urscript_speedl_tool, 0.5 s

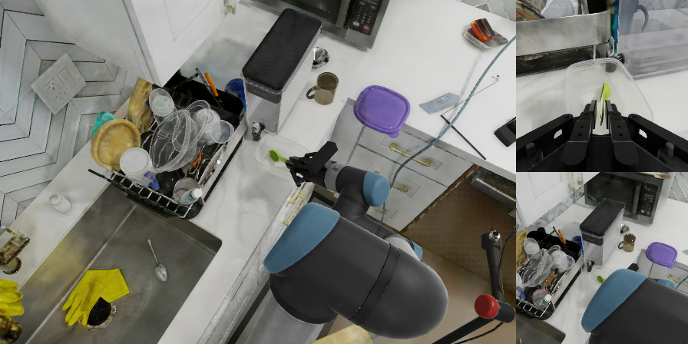R 102 973 511, -61 57 55, 67 1 74, 13. Camera 1048, 0 90 44, 100 0 0

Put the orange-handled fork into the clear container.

speedl(in_tool([0.032, -0.001, -0.044, 0.00, 0.00, 0.00]), a=5)
rq_move(201)
